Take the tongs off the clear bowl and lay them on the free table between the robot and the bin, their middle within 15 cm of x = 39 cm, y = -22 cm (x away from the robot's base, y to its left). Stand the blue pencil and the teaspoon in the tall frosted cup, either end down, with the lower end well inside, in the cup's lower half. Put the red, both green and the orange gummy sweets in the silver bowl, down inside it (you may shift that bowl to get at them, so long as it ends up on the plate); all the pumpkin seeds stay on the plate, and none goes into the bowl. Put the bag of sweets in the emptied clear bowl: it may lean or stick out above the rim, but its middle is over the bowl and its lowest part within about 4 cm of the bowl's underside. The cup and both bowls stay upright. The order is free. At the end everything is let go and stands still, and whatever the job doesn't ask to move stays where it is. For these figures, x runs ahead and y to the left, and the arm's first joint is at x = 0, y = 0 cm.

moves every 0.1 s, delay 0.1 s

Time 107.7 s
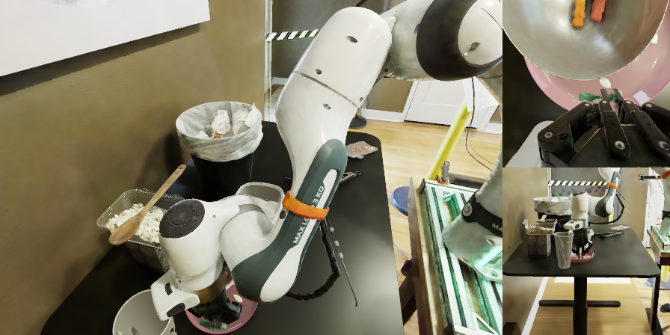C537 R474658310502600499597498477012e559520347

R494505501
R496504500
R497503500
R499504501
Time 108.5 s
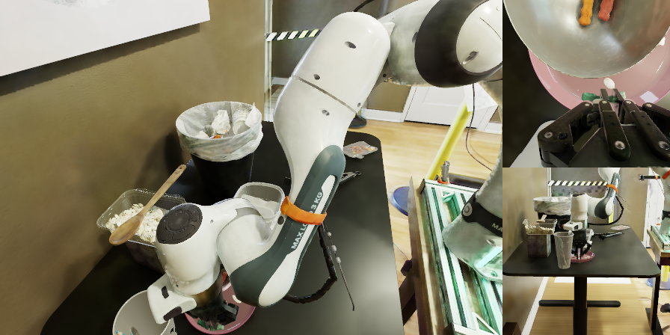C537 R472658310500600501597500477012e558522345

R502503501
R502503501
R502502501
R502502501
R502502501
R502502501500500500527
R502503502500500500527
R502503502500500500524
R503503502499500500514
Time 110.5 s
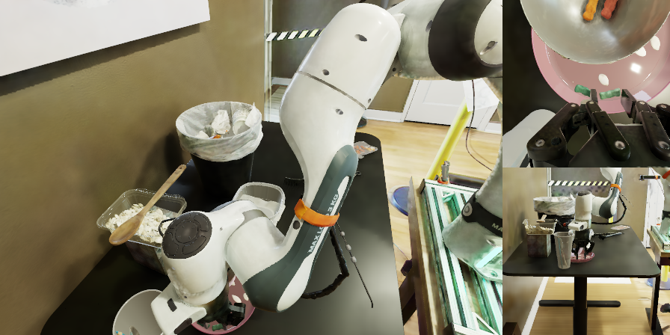C537 R476655308497600508600503497039e561517343

R527461501509483498500
R522468505507489498500
R517474507505493498500
R514478507503496498500
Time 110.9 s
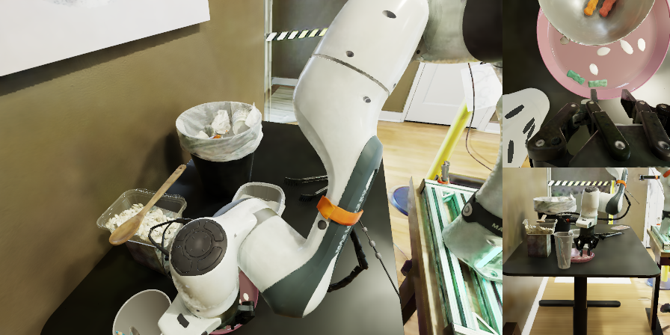C537 R479650307496599513600503509039e563512341

R512480507502497498500
R511481507502497498500
R511481507502497498500
R509481506
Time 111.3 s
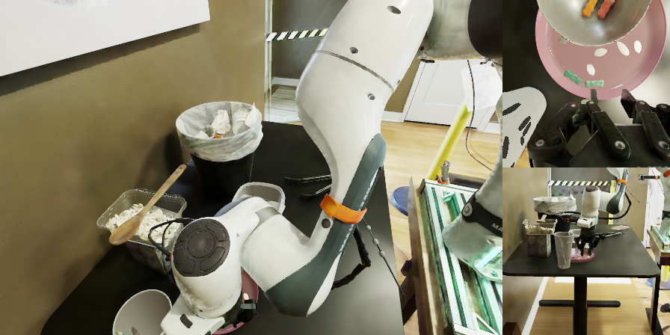C537 R480650307496599514599502510039e564511341

R506483504
R503488501
R502495499
R501500496
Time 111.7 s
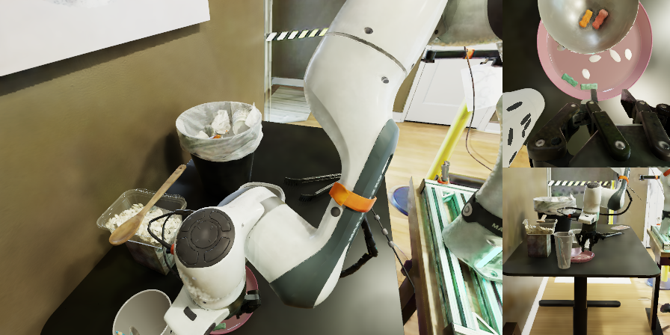C537 R482644310496599517599502513039e567507341

R501504496
R499504496
R498503497
R497503498
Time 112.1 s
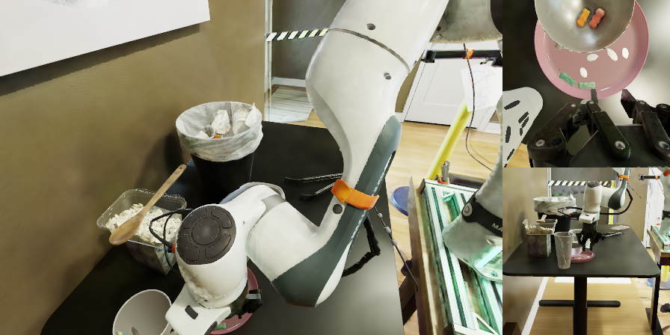C537 R483644309497599516599501512039e567507341

R497503498
R497503499
R497503498
R497503498
R496502498
R496501499
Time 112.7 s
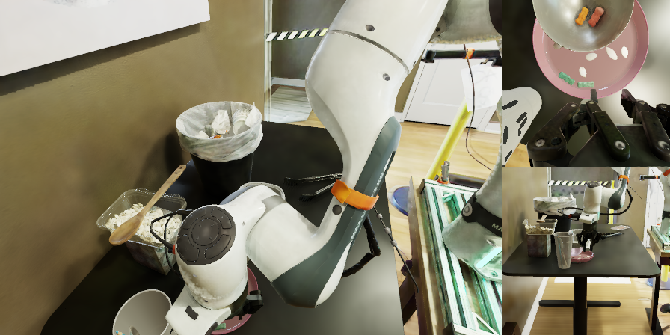C537 R483645309497599516599501512039e567507341

R496501499
R498500500
hold
hold
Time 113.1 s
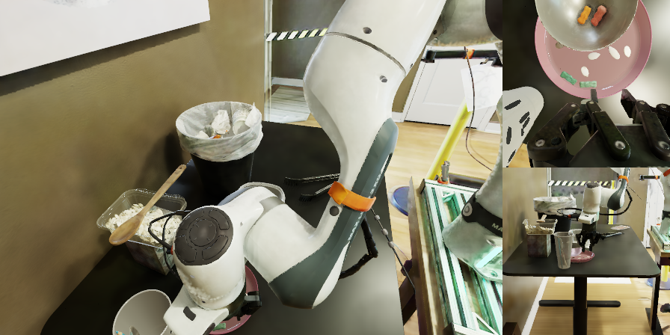C537 R482645309497599515599501512039e566508341

hold
R497501501499504501500
R494502502498507501500
R488503503496514501500
R484505505494520501500
R480507506493524502500
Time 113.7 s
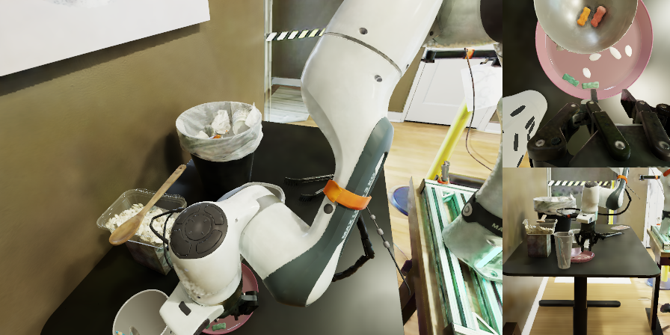C537 R480645309498599512600501502039e565509342

R478508506492525502500
R477509505492526502500
R476509504491527502500
R477510502491527502500
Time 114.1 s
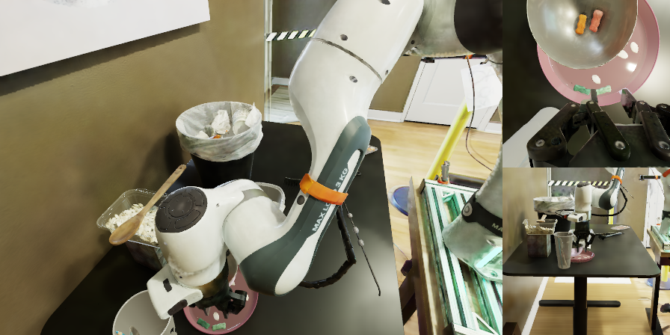C537 R475647312500600504597501478039e563512345

R478510502491526503500
R481514501493521503500
R484516500495516502500
R488515499497511502500
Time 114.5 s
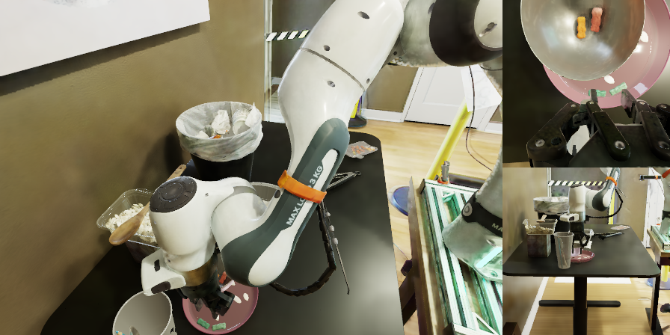C537 R470649313499600497591500459039e561516347

R491514497498507502500
R493513497499505502500
R495512498500503501500
R496511499500503501500
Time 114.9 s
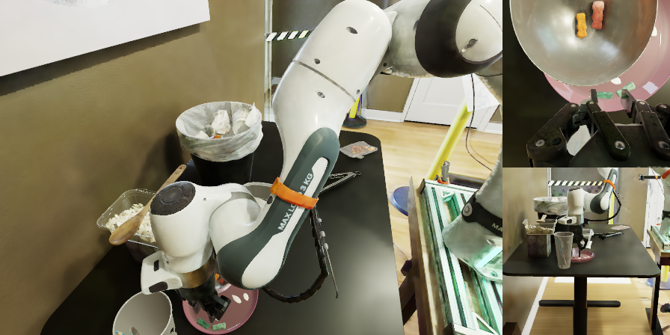C537 R468653313499600495589499454039e559520348

R496510499501502502500
R496508499501502502500
R496507499501502502500
R496505500501502502500
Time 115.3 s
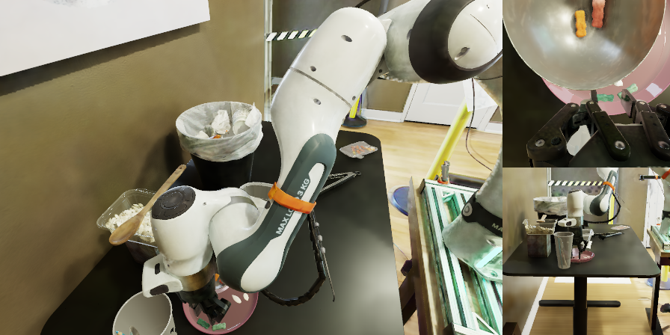C537 R468656313500600494589498454039e559521348

R496504500501502502500
R496503500501502502500
R496503500501502502500
R497503500502502502500
R497503500502502502500
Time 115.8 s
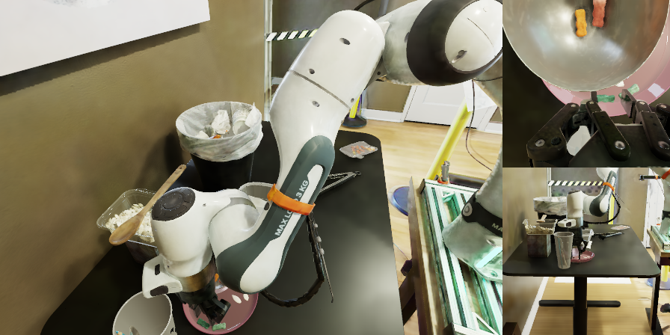C537 R468656313500600494589498454039e558522348

R498502501
R498501501
hold
hold
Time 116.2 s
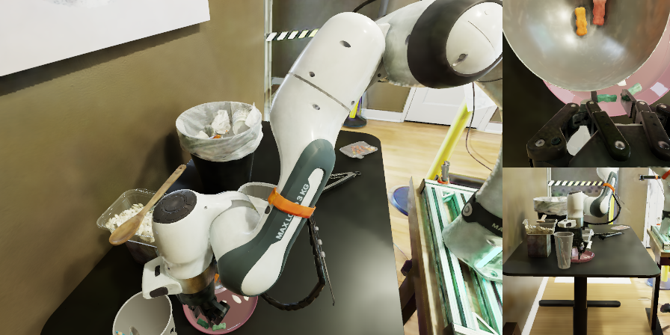C537 R467657312498600495588499452039e558522347

hold
R500499502
R500499502
hold
hold
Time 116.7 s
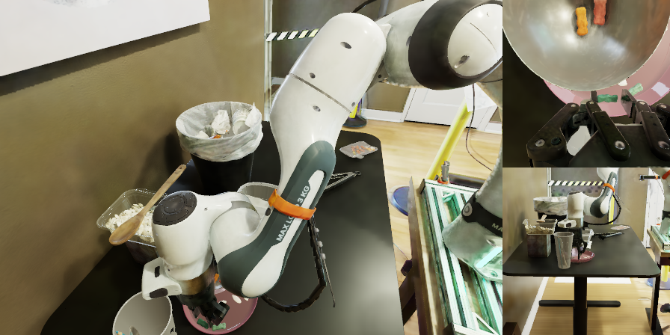C537 R467657313498600496588500452039e558522347

hold
hold
R500499501
R498499501
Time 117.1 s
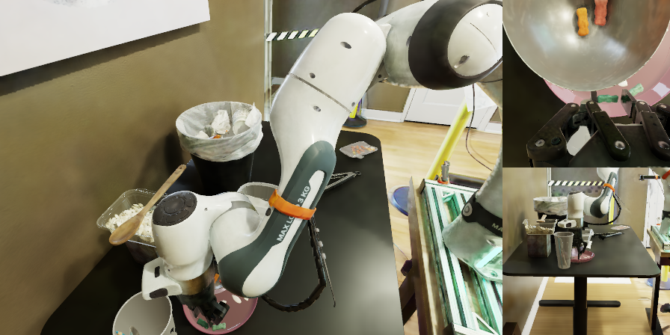C537 R467657313498600496588500452039e558522347

R498499501
R499500501
hold
R501502501
R501502501
R501502501
R501503501
R501505501
R501506501
R501508500
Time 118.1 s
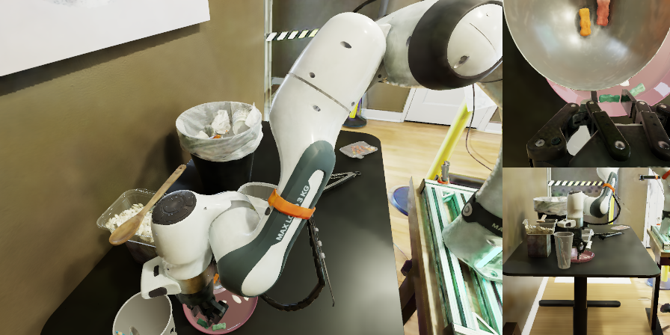C537 R467657313497600496588500452039e558523347

R500507500
R499507499
R498506499
R498505499
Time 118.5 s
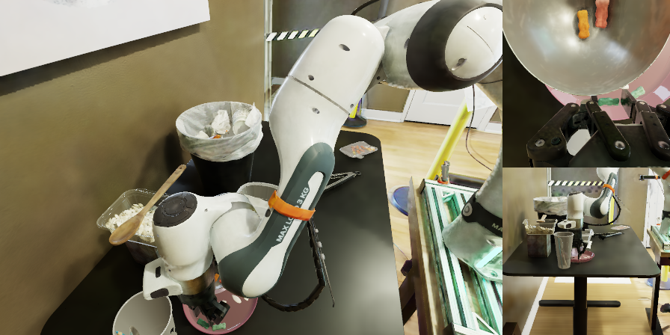C537 R467658313498600496588500452039e558523347

R497504499499500500461
R497504499499500500461
R497504499499500500465
R498504499499500500475
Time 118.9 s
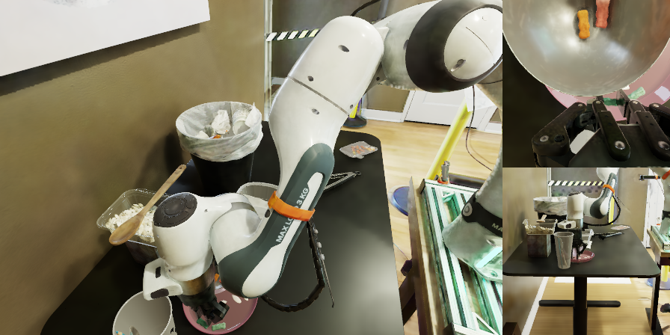C537 R467658313498600496588500452021e558523347

R499504498499500500484
R500504498499500500494
R500503498
R500503498
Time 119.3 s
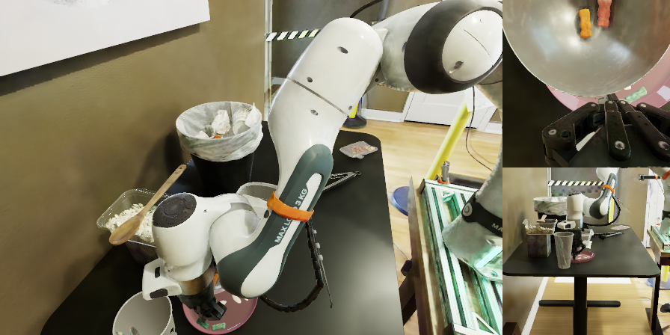C537 R467659313498600496588500452000e558524347

R500503498
R500503498
R500502498
R500502498
R500502498
R502494498
R503485498
R504471497
R505458496
R507446497
R511438500
R517441503
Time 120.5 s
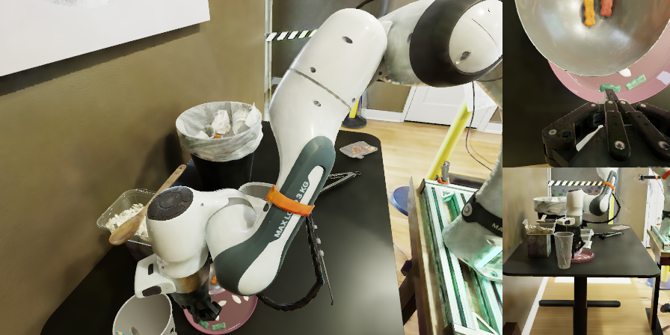C537 R464652311495600495588502452000e559521347

R521446504501500496500
R522461505501500496500
R522473505501500496500
R522482505501500496500
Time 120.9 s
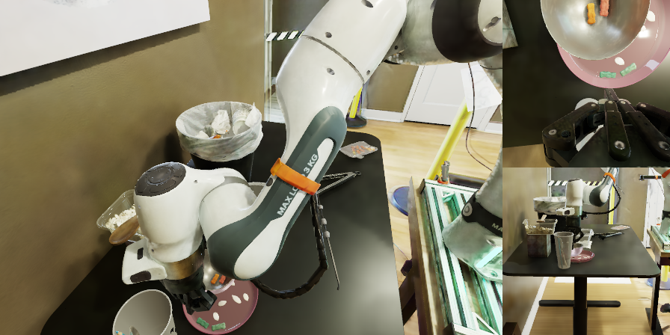C537 R463641311494600495588503452000e562515347

R521486504500500496500
R519486504500500496500
R518485504500500496500
R515484504
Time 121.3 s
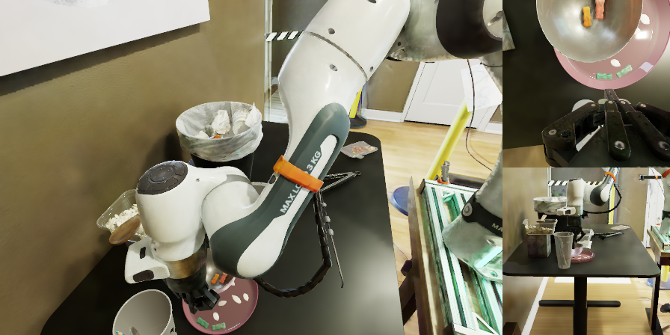C537 R466641311497600495588501452000e563513348

R510486503
R506490502
R502495501
hold
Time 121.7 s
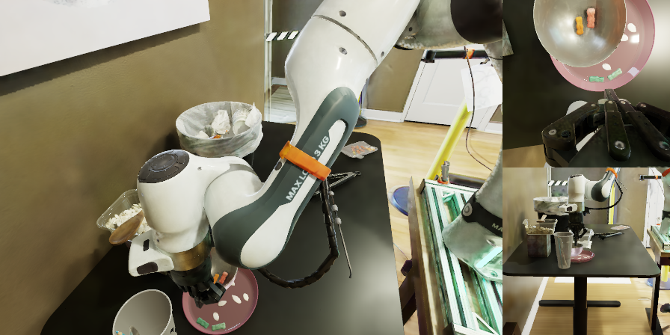C537 R469637312498600495588499452000e565510348

R498503499
R497504499
R497503499
R496503499
R496503499
R496503499
R496503499
R496502499
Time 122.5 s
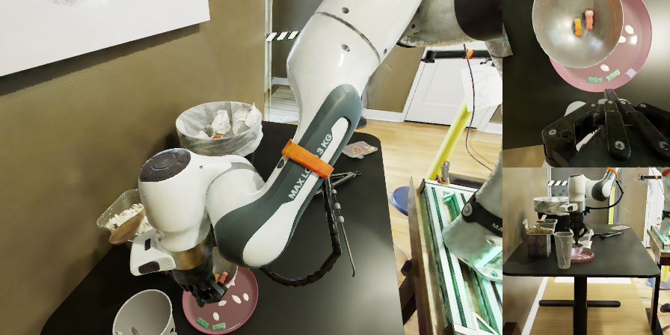C537 R470637312499600496588499453000e565509348

R496502499
R495501499
R496500499
R497500499
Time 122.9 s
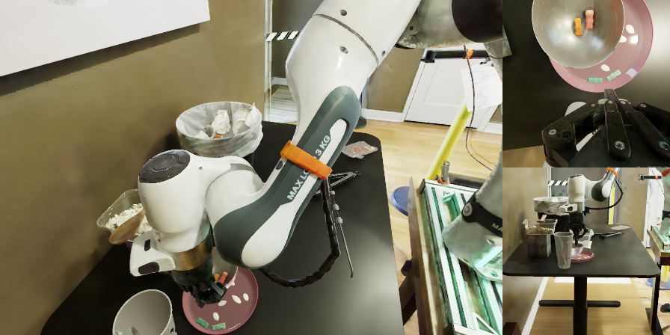C537 R469637312499600495588499452000e565510348

hold
hold
hold
hold
R498511501501501500537
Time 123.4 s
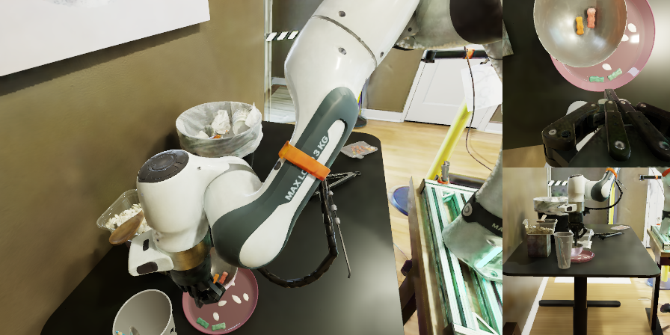C537 R468637312498600495588499452000e565510348

R497522502503502500537
R495535503504503500534
R493542504505504500524
R491535504505503501515
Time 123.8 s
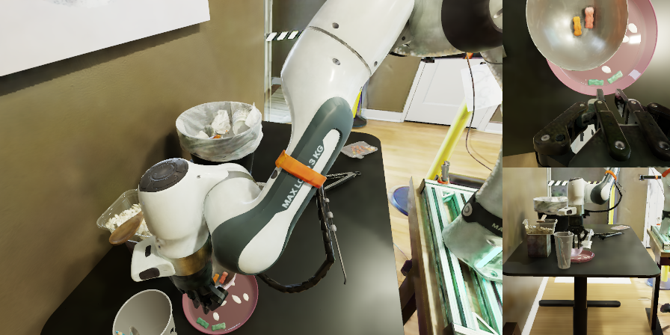C537 R469642312500600495587498452027e563513348

R491531504504503502506
R491525504504502503500
R492522505503502503500
R493516505503501503500
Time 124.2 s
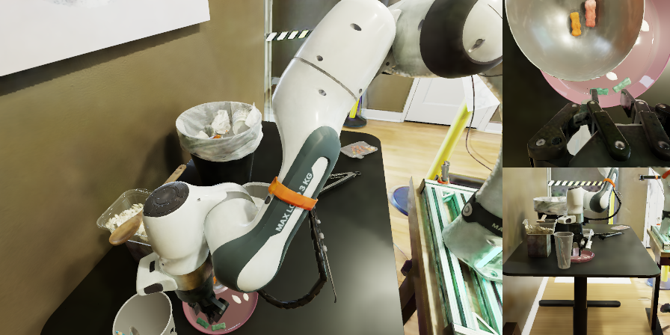C537 R469652312501600496587497450038e559519346

R493511505504501503500
R494508504504501503500
R494505504504501503500
R495503504504501502500
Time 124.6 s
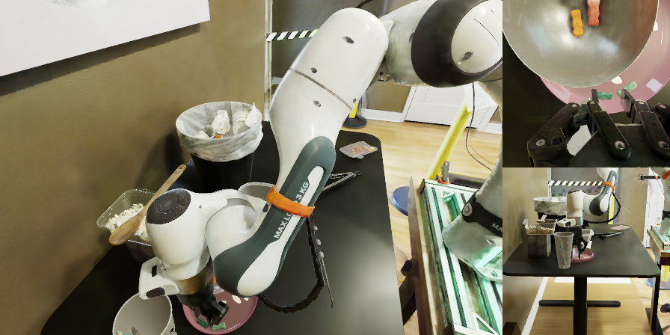C537 R468656312501600496587497450038e558522346

R495503504504501502500
R495502505504501502500
R496503505504501502500
R497503505504501502500
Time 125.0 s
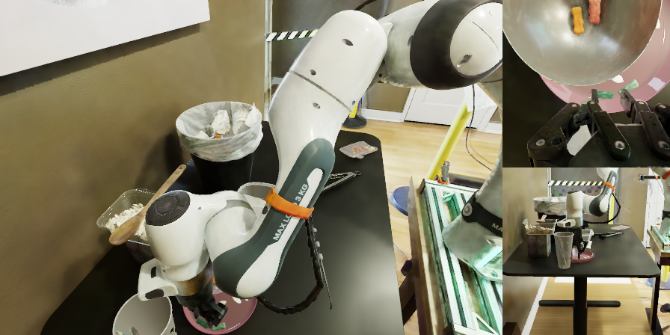C537 R467656312500600497587498450038e558522346

R498503504503501502500
R498502503502501502500
R497502503
R498502503
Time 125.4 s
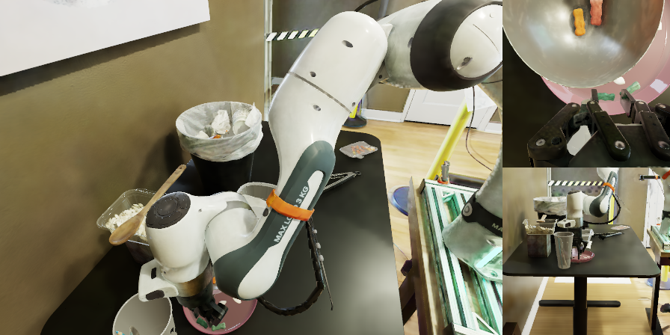C537 R467656312500600497587499450038e558523346

R498502503
R499502502
R500502501
hold
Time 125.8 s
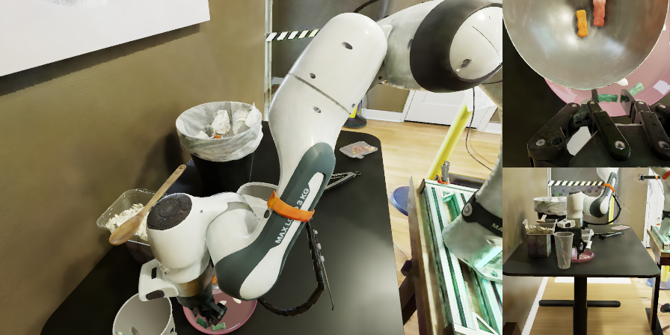C537 R467657313499600499586500449038e558523345

R501502500
R501503500
R501505500
R501507500
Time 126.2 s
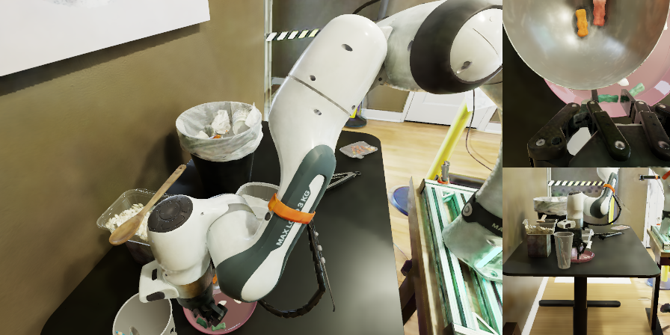C537 R467658313498600499586501449038e558523345

R500508500
R500509500
R500507500
R500507500
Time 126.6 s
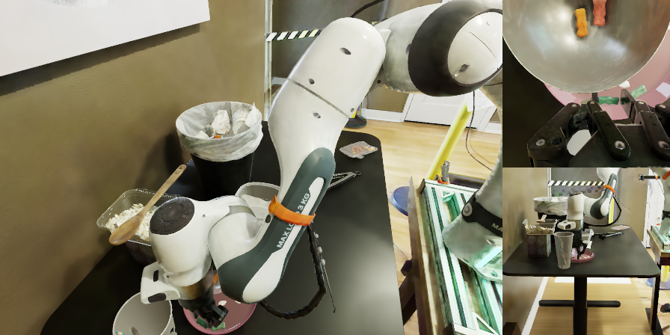C537 R467659313498600499586501449038e557524345

R500506500
R500506500
R500506500
R500506500
R500506500
R500506500
R500506500
R500506500
R501505500
R501503499
R501503500
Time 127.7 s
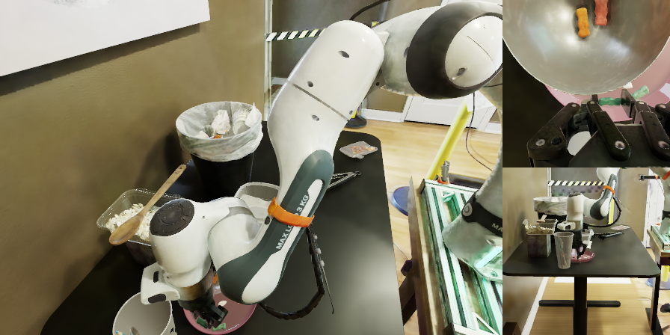C537 R466660313498600499586501449038e557525345

R501503499
R501503499
R501503499
R501503499
R501503499
R501503500
R501503500
R501503499
R501503499500500499462
R501503499500500499462
R502503500500500499466
R503503501500500499471
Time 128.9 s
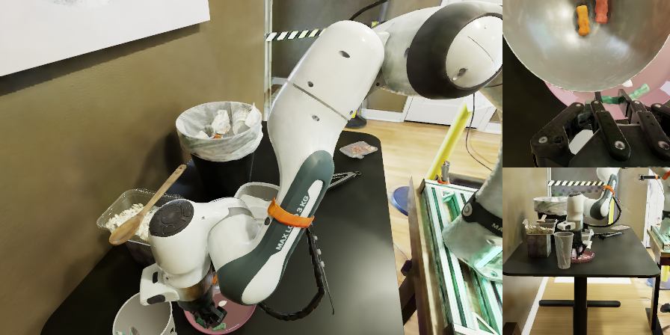C537 R466659313498600499586502449030e557524345

R503503501500500499471
R503503501500500499471
R503503501
R503503501
R503503501
R503503501
R503503501
R503503501
R503503501
R503503501
R503503501
R503503501
R503503501
R503503501
R503503501
R503503501
R503503501
R503503501
R503503501
R504492502
R506481503
R507465503
R509449504
R512436508
R518429511
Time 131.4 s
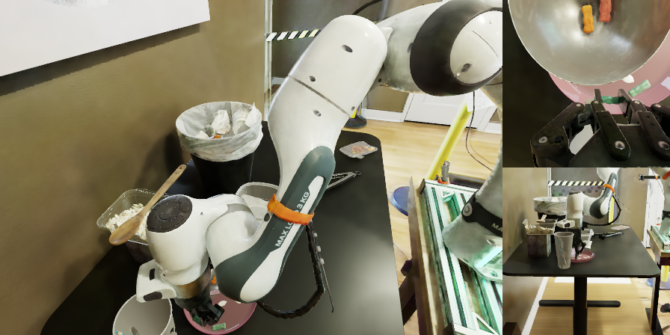C537 R464653313495600499586504450030e559521345

R525438522500500496490
R530450532499500495490
R533466539499500495490
R534478542498499495490
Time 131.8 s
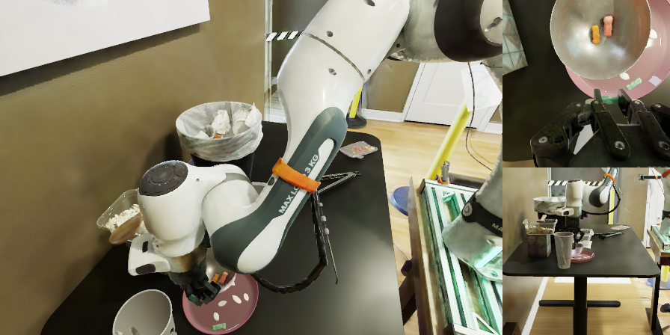C537 R464642319495600501586505449029e563513348

R534485542498499495490
R532487539497499496490
R528495532497498497490
R524501524496498498490
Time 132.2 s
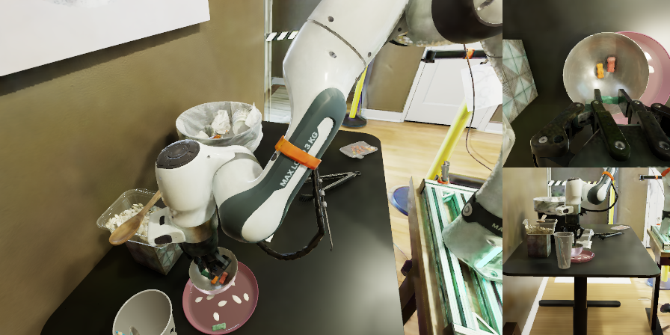C537 R470642335499600503585503448029e565510354

R520500513496498499490
R516503505497498499490
R512505500497498499490
R509507497497498500490
